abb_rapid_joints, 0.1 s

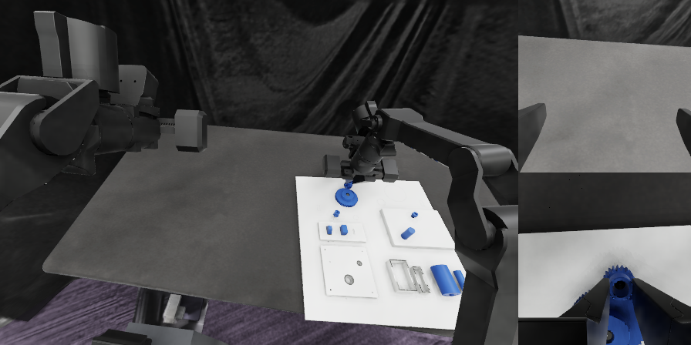R joints 9 127 104 -57 1 9, 463 -184 43, 17 1 -99, 0 -100 -1, 12. L joints -2 69 74 -43 0 -1, 352 241 290, 79 -2 -62, -1 -100 2, 86. Camera 43 40 553, 64 7 -77, 10 -99 0
T_ROB_R: MoveAbsJ [8.6,127.2,104.1,-57.1,1.2,8.8], vmax, fine, tool0;
T_ROB_R: g_MoveTo 11.6;
T_ROB_L: MoveAbsJ [-1.6,68.9,74.0,-43.4,0.0,-1.5], vmax, fine, tool0;
T_ROB_L: g_MoveTo 86.0;

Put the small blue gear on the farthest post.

T_ROB_R: MoveAbsJ [8.5,127.3,103.6,-56.6,1.1,8.6], vmax, fine, tool0;
T_ROB_R: g_MoveTo 0.0;
